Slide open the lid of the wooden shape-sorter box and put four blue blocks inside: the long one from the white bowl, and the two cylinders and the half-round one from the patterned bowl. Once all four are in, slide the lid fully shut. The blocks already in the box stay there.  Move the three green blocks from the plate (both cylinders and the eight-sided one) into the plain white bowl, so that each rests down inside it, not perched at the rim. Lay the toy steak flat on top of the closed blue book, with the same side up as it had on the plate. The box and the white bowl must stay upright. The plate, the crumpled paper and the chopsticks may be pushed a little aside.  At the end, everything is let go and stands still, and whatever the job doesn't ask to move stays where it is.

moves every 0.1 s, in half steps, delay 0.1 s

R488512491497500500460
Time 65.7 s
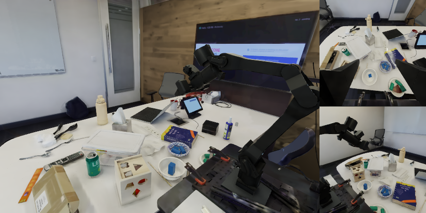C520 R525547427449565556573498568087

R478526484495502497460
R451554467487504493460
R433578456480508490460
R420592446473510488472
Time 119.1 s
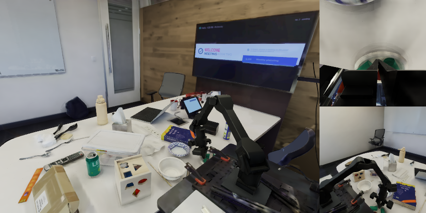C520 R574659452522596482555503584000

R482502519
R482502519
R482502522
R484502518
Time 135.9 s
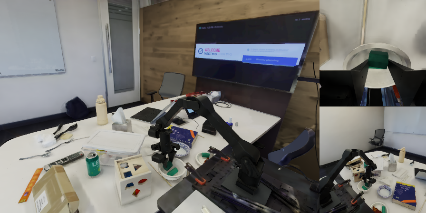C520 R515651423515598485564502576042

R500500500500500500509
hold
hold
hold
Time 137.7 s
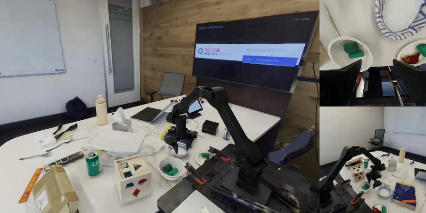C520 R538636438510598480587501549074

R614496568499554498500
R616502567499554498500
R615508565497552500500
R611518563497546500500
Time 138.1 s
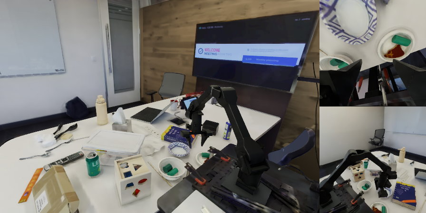C520 R560636451503597477599501514074

R607522559499542498500
R584532543499530498500
R563540529499522498500
R530538512500512500500
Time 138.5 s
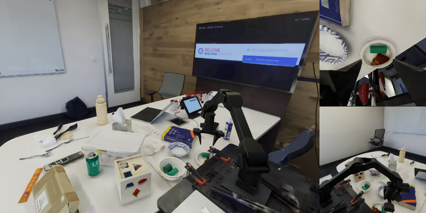C520 R580642462497597475599500486074

R511530501
R500516497
R500506497
hold
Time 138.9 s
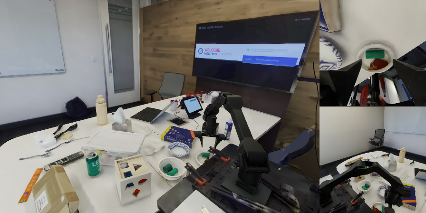C520 R581646462496597476599500484074

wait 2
R496518495500498503500
R491534489501496507500
R493548485501498507500
R496552488
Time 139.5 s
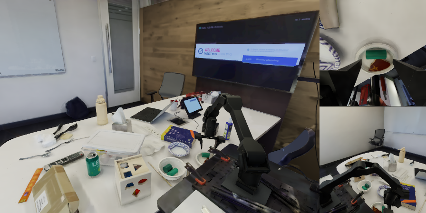C520 R580650460494597476599502485074

R497544492
R496534495
R499518496498500501495
R499506498500500500495
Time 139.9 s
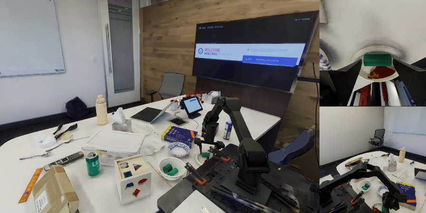C520 R580658458493597476599504485072

R500502500500500500490
R500502500500500500490
R500500500500500500490
R500500500500500500490
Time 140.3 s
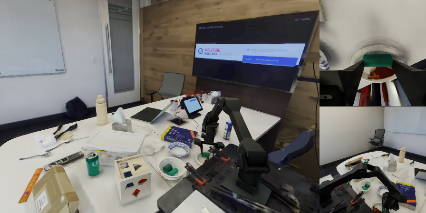C520 R580658458493597476599504485060

R500500500500500500495
R500500500500500500490
R500500500500500500495
R500500500500500500495
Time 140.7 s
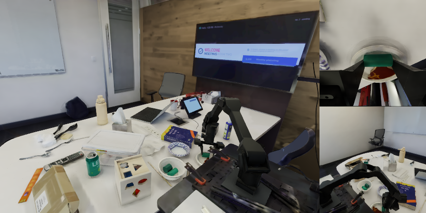C520 R580658458493597476599504485058

R500500500500500500495
R500500500500500500505
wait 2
R502486503
R502470506
R490454500503494500500
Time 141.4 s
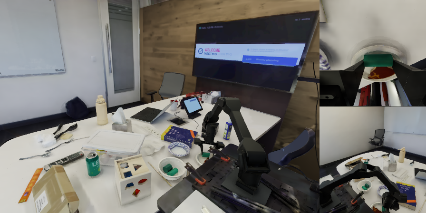C520 R580657458493597476599504485057

R477446487503488500500
R445450459506476501500
R424454438508466501500
R407464423511456501500
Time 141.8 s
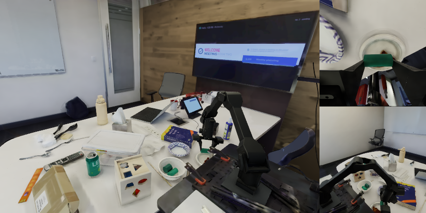C520 R573647453495597478600504496057

R406470422511454501500
R404478420511450501500
R404482420511448501500
R405486417513448500500
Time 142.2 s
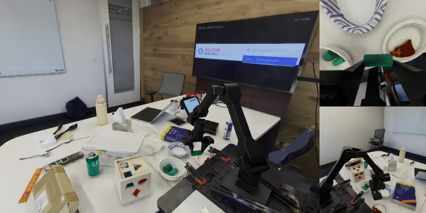C520 R555641438500599484595505530057

R403486416513450500500
R410490421511456501500
R412494427510460503500
R428500440507470502500
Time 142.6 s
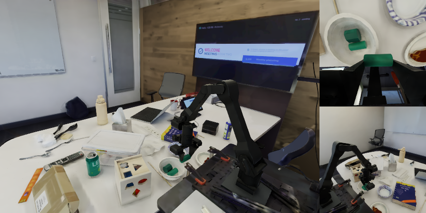C520 R536639422503600493580502560057

R442502449506478501500
R465508469503488500500
R479508483503494500500
R492506493
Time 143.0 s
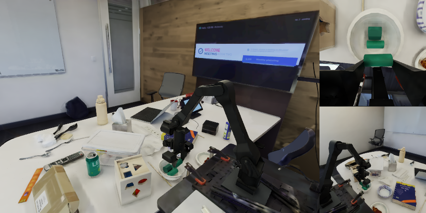C520 R526639413503600497571501571057

R496502498
hold
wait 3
R502516499500502500500
R503534498500506500500
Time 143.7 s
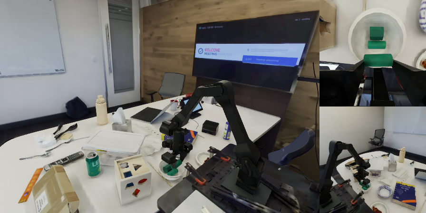C520 R526640412503600497570500571057

R505550496500506500500
R503556498
R502546499
R502534499
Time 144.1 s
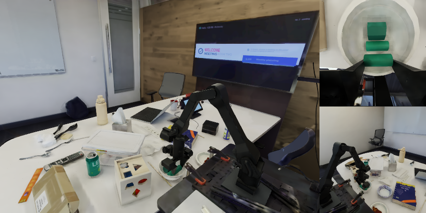C520 R526650412503600497573500569057

R502516499499500498514
R502506499499500498514
R500500500500500500509
hold
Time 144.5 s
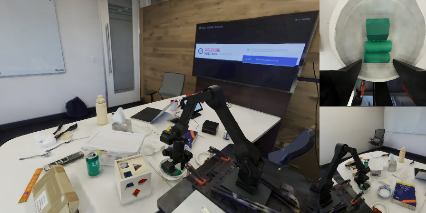C520 R527653412503600497573500569073

hold
hold
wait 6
R500482500
R500466500
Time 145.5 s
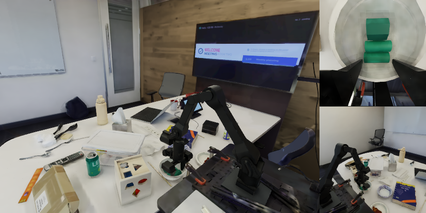C520 R527652412503600497573500569071

R511436511496494495500
R529416521494486489500
R561424552489476483513
R588446571488470479513
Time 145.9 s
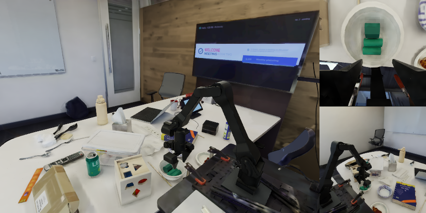C520 R530640415508600494568499573075

R604474584486466475507
R605494583485464474500
R607512581483464475500
R608520580483462475500
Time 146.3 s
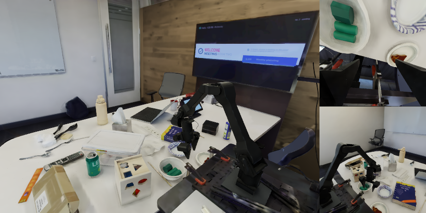C520 R550635431525596488549499587086

R605532575486466478500
R599538572488470479500
R581546551490478485500
R563548535493484488500
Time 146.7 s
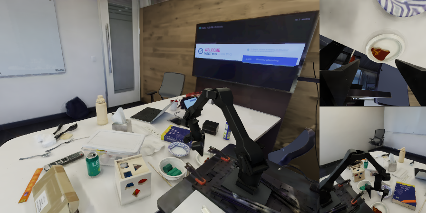C520 R570642446541590486529502596086

R537538514495490494500
R519528505
R507514499
R503506498
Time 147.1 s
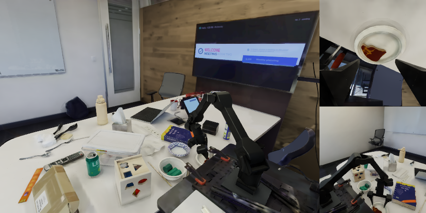C520 R577649449544588486523504597086

hold
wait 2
R500518497
R502534493
R513546490
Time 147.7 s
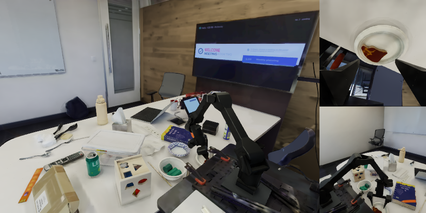C520 R577651448545588486523504597086

R519548492
R519540495
R515530496
R506514498500500500495
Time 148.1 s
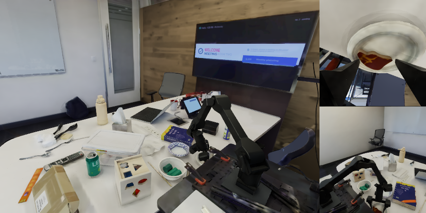C520 R580659447544589486523504597086

R504506499502500499495
R503504498500502500490
R502502499500500500490
R500502500500500500490
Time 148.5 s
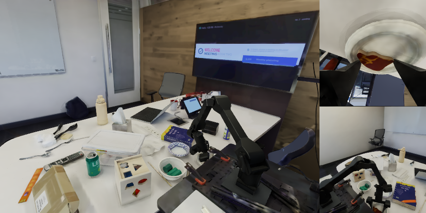C520 R581660447545588486522504597075

R500502500500500500490
R500500500500500500490
R499502498500500500490
R500502500500500500505
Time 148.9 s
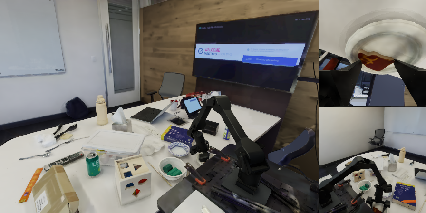C520 R581660447545588486522504597071

hold
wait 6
R494486502
R487474503
R473450514501492502500
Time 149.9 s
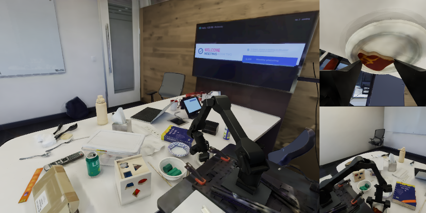C520 R580659447545588486522504597071

R465434520501484502500
R454432551500458500500
R447438582500436500500
R466462560502454499500
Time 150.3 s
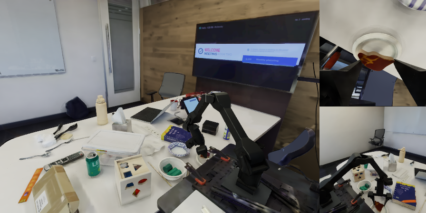C520 R573648453546589494503505600071

R487484523503484500500
hold
hold
R501496502
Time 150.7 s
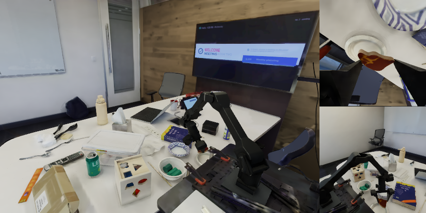C520 R570646459546589501490504599071

hold
hold
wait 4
R488488524499484511500
R479478544496466524500
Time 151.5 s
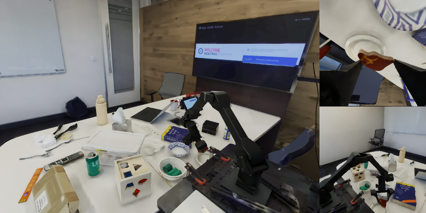C520 R570645459545589501488504599071

R468466576494444522500
R461466589495432514500
R456472603500424503500
R456482606502420496500
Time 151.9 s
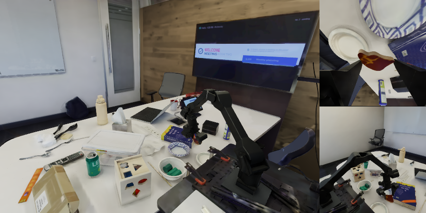C520 R563640474529595513451504587071

R456494606508420491500
R457502604511422491500
R462510591512432493500
R466510580512440493500
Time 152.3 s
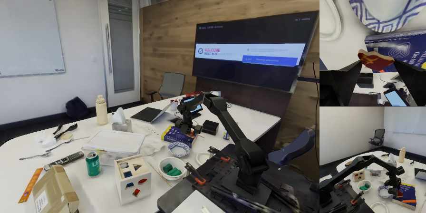C520 R554640495520593531412503548071

R476510557508458497500
R486508537506474498500
R491502517503488500500
R497502505
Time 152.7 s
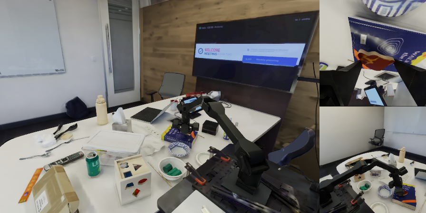C520 R550642505512591540403502524071

hold
hold
hold
R499514498
R502528499
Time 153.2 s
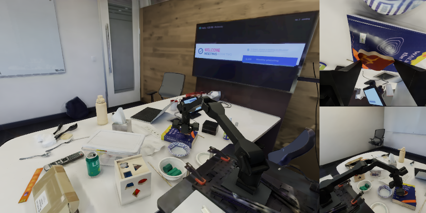C520 R550643505511591540403502523071

R502532499
R500528497
R500514500500500500515
R500506500500500500515
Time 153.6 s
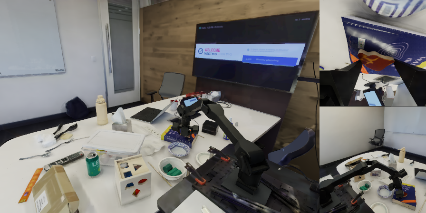C520 R550648505511591540403502523074

R500502500500500500509
hold
hold
hold
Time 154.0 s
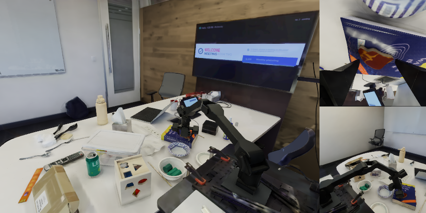C520 R550648505511591540403502523085

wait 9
R500482500
R500466500
R504438492
R504416482
R509416473
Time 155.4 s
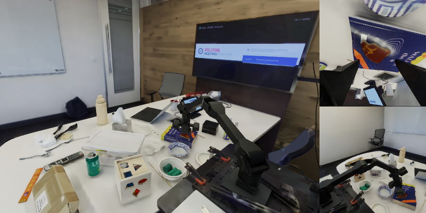C520 R550640504511591540403502523085

R508426465
R509452473
R504470482
R503488490
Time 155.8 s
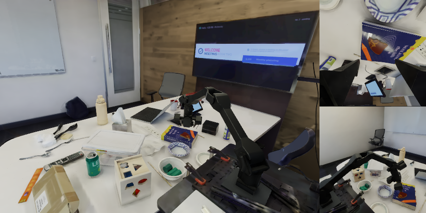C520 R551626499511591540403502523085

R502496496
hold
hold
hold
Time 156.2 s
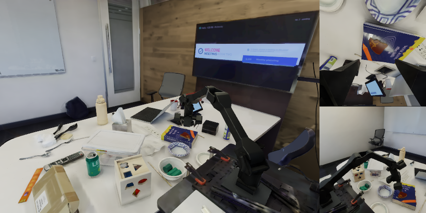C520 R551626498511591540403502523085

hold
hold
hold
hold
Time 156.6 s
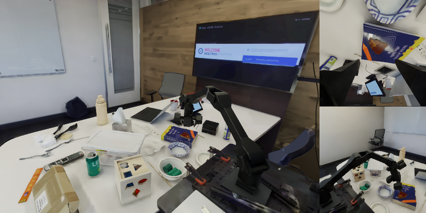C520 R551626498511591540403502523085

hold
hold
hold
hold
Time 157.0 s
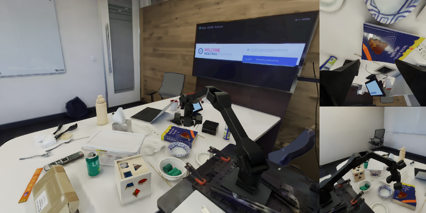C520 R551626498511591540403502523085

hold
hold
hold
hold
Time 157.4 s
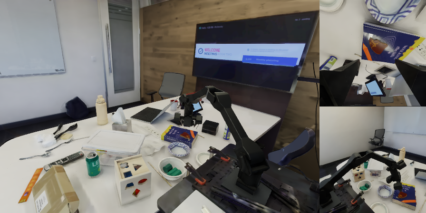C520 R551626498511591540403502523085

done
